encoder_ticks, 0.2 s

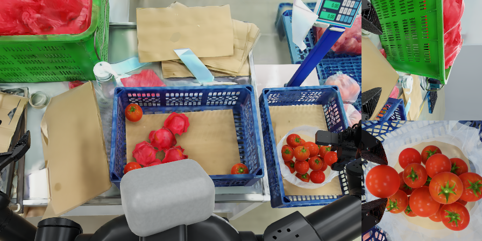R joints -75 -65 126 -45 -22 -14 47, 349 -652 155, -2 -5 -100, 98 -19 -1, 62. L joints 0 10 60 -137 -10 57 -88, 377 455 509, 90 -34 -26, -35 -94 1, 92. Camera 12 -26 1397, 38 -1 -92, -2 -100 1
1193,1310,3481,1538,1793,1887,2586,62,2053,2167,2728,486,1936,2700,1045,92

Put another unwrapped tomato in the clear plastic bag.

1224,1334,3475,1581,1775,1867,2580,59,2053,2167,2728,486,1936,2700,1045,92
